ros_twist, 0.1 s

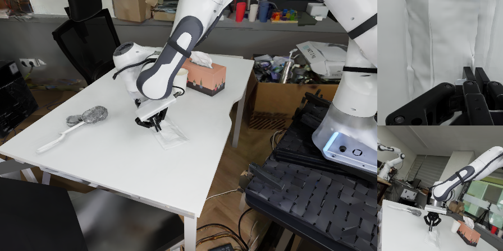R 563 247 46, -7 -25 -97, 32 91 -26, 8. Camera -15 754 635, 51 -61 -61, -77 -64 0

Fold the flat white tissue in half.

twist: {linear: {x: -0.004, y: 0.003, z: -0.006}, angular: {x: -0.03, y: 0.01, z: -0.04}}
gripper: {position: 0.000}
